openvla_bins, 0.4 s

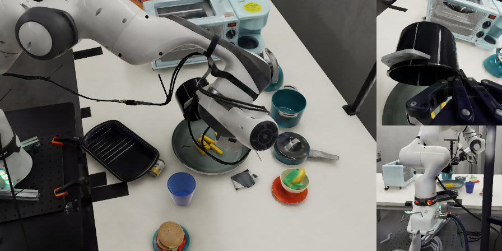R 87 -71 1181, -21 -27 94, 90 -42 8, 5. Camera 1031, 0 -66 -75

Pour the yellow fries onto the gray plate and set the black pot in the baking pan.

97 136 129 73 137 152 0
